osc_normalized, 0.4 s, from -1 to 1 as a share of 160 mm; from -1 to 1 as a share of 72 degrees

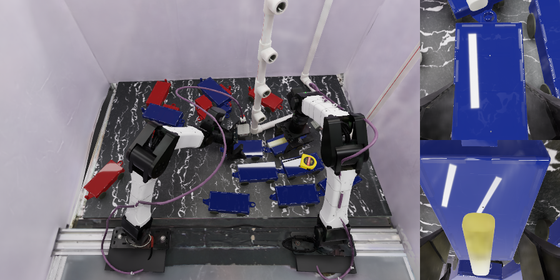R 380 -216 35, 0 0 -100, -91 -41 0, 71. L 348 -58 48, 0 -89 -45, -100 1 -1, 71. Camera -175 15 939, 53 6 -84, 4 -100 -5

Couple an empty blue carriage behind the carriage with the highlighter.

[-0.008, 0.000, 0.012, 0.002, 0.000, -0.001, -0.33, 0.009, -0.002, 0.012, -0.007, -0.005, 0.001, -0.34]
